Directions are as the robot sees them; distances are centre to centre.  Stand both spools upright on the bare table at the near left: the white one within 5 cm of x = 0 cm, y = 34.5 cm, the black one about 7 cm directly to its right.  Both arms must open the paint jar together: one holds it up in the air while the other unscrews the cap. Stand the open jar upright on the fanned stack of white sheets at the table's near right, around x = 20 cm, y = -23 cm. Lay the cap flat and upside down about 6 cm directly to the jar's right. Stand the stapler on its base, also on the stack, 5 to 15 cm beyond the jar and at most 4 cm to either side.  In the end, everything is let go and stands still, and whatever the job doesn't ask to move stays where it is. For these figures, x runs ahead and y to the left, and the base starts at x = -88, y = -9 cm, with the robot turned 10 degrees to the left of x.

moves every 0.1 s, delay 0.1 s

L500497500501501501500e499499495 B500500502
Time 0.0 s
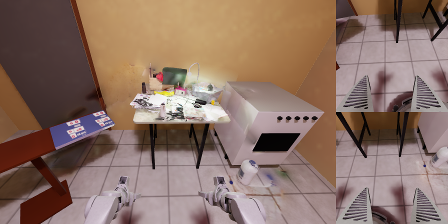C534 R569709350500585552600500499119e558607229 L451712348498587550600503499119e442606230 E500533

L501487499505503504500e497497484
L506471498511506507500e493493467
L516456492516508508500e490487453
L531441485519509507500e488481443
L546427476520510503500e487474439
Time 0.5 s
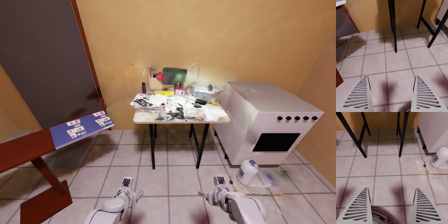C534 R569709350500585552600500499119e558607229 L458697348497576565599512491119e439603217 E500533

L557415468520509498500e486467439
L561407463519506494500e486462442
L555406461516503490500e488461449
L541413465513501489500e489462458
L526430473509499491500e491469469
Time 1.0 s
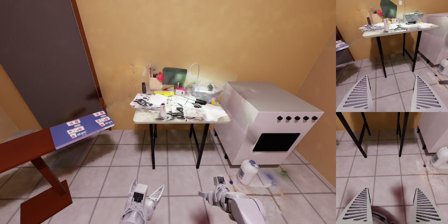C534 R569709350500585552600500499119e558607230 L486651333511549586599506484119e433588191 E500533

L513457483505499494500e495480481
L503484492502500497500e497490492
L500497497
hold
hold
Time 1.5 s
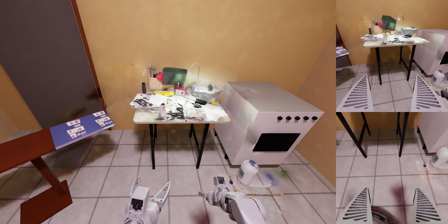C534 R569709350500585552600500499119e558607229 L491637327513542590599500485119e431580183 E500533

hold
R503497504502500500500e503500499
R510487517506500499500e510501498
R521474534512500498500e520502497
R530459547518500498500e529502496
R535445554522500498500e535501495
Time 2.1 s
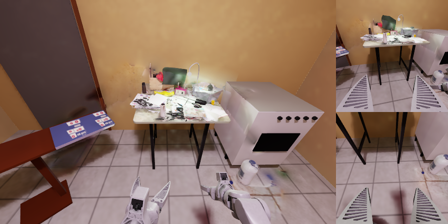C534 R575702360501578562600500498119e564607229 L491636327514542590599499485119e431580183 E500533

R539433554523501498500e539499495
R541424551524502498500e541497496
R540419545524502498500e541495497
R535422536522502499500e538493498
R528430527518501500500e533492499
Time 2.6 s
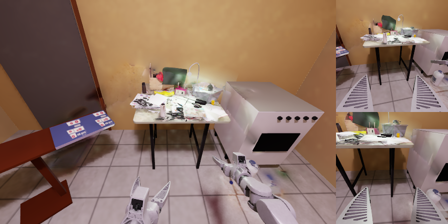C534 R593666386505547588600499495119e582606227 L491636327514542590599499485119e431580183 E500533

R520446518513501500500e525493499
R513466510508501500500e515495499
R505485503504500500500e507498499
R501496499
hold
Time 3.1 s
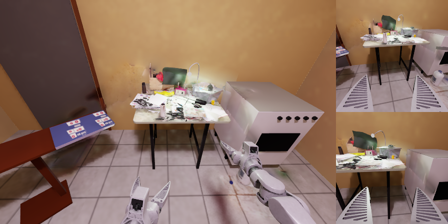C534 R601646393507531595600500493119e591604227 L491636327514542590599499485119e431580184 E500533

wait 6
B505501500
B510501499
B515502498
B518503498
B520504498
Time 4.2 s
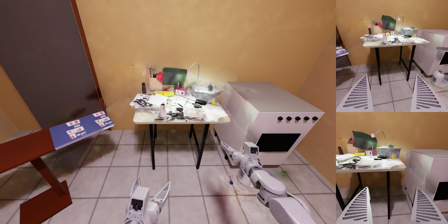C534 R601647393507531595600500493119e591604227 L491637327514542590599499485119e431580184 E500533

B521505498
B521505498
B521505498
B521505498
B521505498
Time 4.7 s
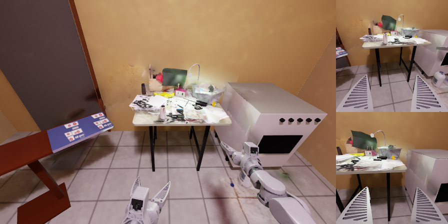C534 R599646393507531595600500492119e588603228 L489636329515542589599499484119e427579186 E500533

B521505497
B521505497
B521506497
B522506498
B522506498
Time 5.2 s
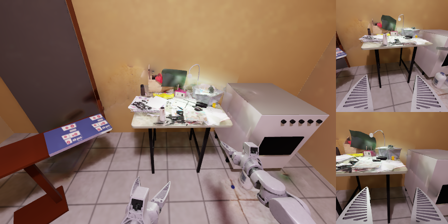C533 R599646395508531595600500492119e587604229 L489636331515542589599499484119e426579188 E500533

B522505498
B522505498
B521505497
B521505497
B521505497
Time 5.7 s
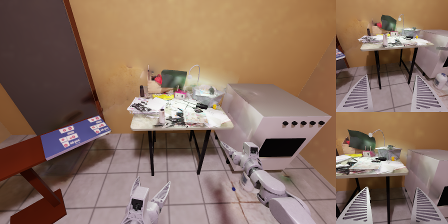C534 R599648398507531595600500493119e588605232 L489638333514542589599499485119e428581190 E500533

B521506498
B521506498
B521506498
B521505498
B521505497
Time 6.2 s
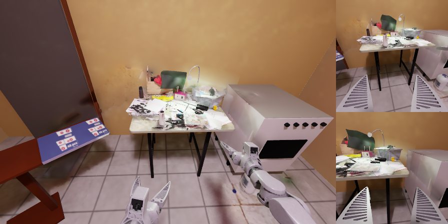C534 R600649390507531595600500492119e589606225 L490639326515542589599499484119e428582183 E500533

B521505497
B521505497
B522505497
B522506498
B522506498
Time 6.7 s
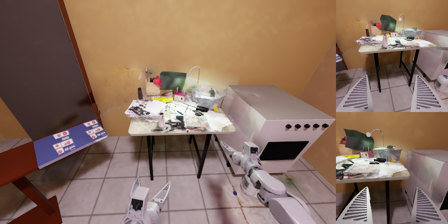C534 R598649392508531595600500492119e586606226 L488638328515542589599499484119e425582185 E500533

B521506498
B521505497
B521505497
B521505497
B521505498
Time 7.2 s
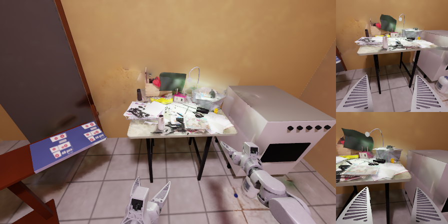C533 R601649394507531595600500492119e590606229 L491639330515542589599499484119e429582187 E500533

B521505498
B521505498
B521506497
B521506497
B521506497
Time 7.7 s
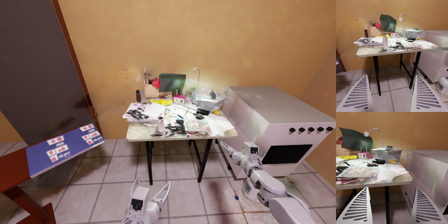C534 R598648392507531595600500492119e587605227 L488638328514542589599499484119e426581185 E500533

B521505498
B521505498
B522505498
B522505497
B522506497
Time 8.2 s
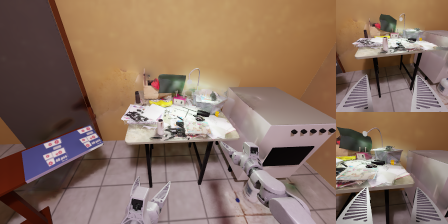C534 R598650392508531595600500491119e585607226 L487640328515542589599499483119e424583186 E500533

B521506497
B521506498
B521505498
B521505498
B521505497
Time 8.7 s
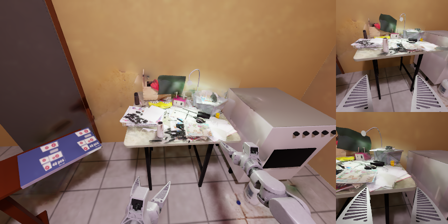C533 R599649392508531595600500492119e587606226 L488638328515542589599499484119e426582185 E500533

B521505497
B521505497
B521506498
B521506498
B521506498
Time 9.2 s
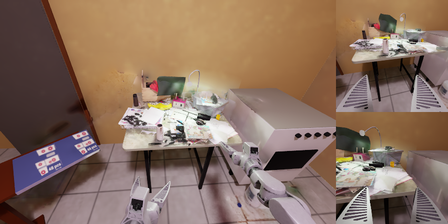C534 R594648395508531595600500492119e582605229 L484637331515542589599499484119e421581188 E500533

B522505497
B522505497
B522505497
B521505498
B521506498
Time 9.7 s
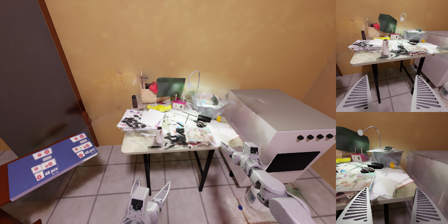C534 R595648393507531595600500493119e584606228 L485638329514542589599499485119e423581186 E500533

B521506498
B521506497
B521505497
B521505497
B521505498
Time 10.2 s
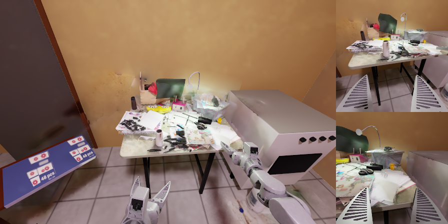C534 R597648390508531595600500492119e585605225 L487638326515542589599499484119e424581183 E500533

B521505498
B521506498
B521506497
B521506497
B521505497
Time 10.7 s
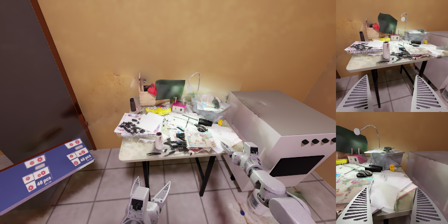C534 R598648393508531595600500492119e586606227 L488638329515542589599499484119e425581186 E500533

B521505498
B521505498
B521505498
B521506497
B522506497
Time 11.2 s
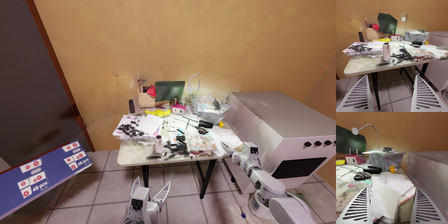C534 R599651393508531595600500492119e587608228 L489640329515542589599499484119e426584186 E500533

B522506497
B522505498
B521505498
B521505498
B521505497
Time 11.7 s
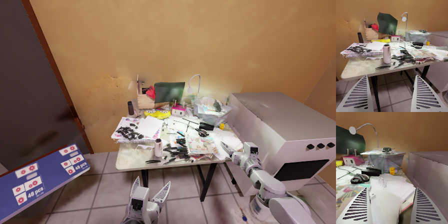C533 R598647393507531595600500492119e587604228 L488637329514542589599499484119e426580186 E500533

B521506497
B521506497
B521506498
B521506498
B521505498
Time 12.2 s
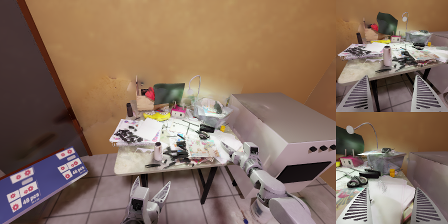C534 R596648394507531595600500492119e585606228 L486638329515542589599499484119e424581186 E500533

B521505497
B521505497
B521505497
B521506498
B521506498
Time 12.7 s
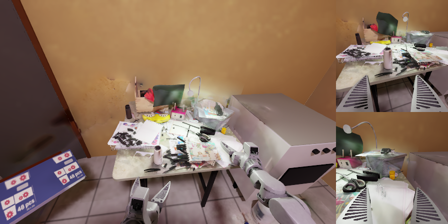C534 R597650393508531595600500492119e585607227 L487640329515542589599499484119e424583186 E500533

B521506498
B521505497
B521505497
B521505497
B521505498
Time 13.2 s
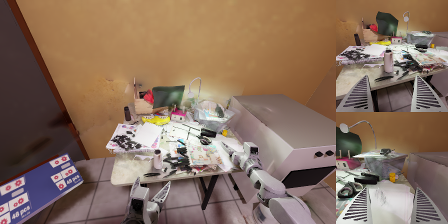C534 R600645390508531595600500492119e588602224 L490635326515542589599499484119e427578184 E500533

B521506498
B521506497
B522506497
B522506497
B522505498
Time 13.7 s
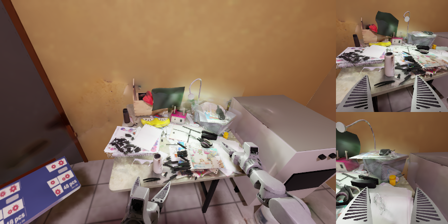C534 R596646392507531595600500492119e585604226 L486636328515542589599499484119e424579185 E500533

B521505498
B521505498
B521505497
B521506497
B521506497
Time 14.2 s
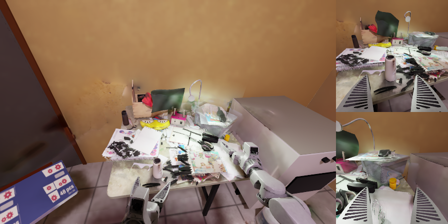C534 R601650391508531595600500492119e589607226 L491639327515542589599499484119e428583184 E500533

B521506498
B521505498
B521505497
B521505497
B521505497
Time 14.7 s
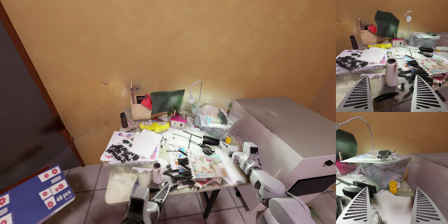C534 R601651391508531595600500491119e588608225 L490641327515542589599499483119e427584184 E500533

B521506498
B516505499
B511504499
B507503499
hold
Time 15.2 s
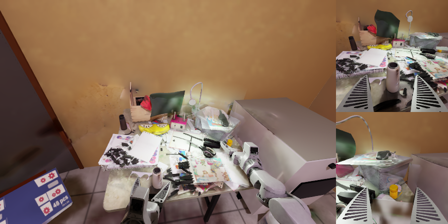C534 R597652393508531595600500492119e584609227 L486641329515542589599499484119e423585186 E500533

hold
hold
hold
hold
R501505503500499500460 L501502505
R502510505500499500460 L502504509500499500500
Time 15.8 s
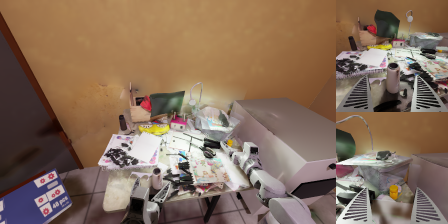C534 R597649393508531595600500492109e585606227 L486638329515542589599499484119e424582186 E500533

R503511506500499500460 L503505510
R502509506500499500465 L502505510
R502508506500499500475 L501505509
R501504504 L502503505
R501503504 L502503504500499500500
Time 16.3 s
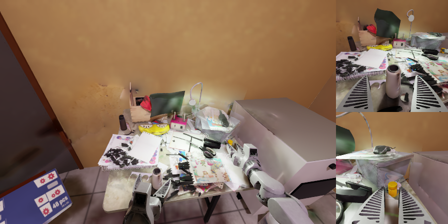C534 R599654395506531595600501494038e585606230 L487640333514542590599500485119e426586189 E500533

R500505505 L502504505
R499505506 L501503506
R499504506 L501503506
R500504505 L500503505
R500504505 L500503504
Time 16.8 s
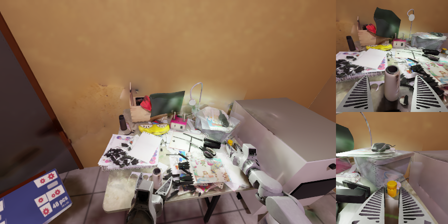C534 R599656397506531595600500494038e584607233 L489641336514542590599499485119e428588191 E500533

R499503505500499500500 L501503504
R499501503 L501503502
R499501503 L501502502499499500500
R499502503 L501502502
R499502504 L500502503
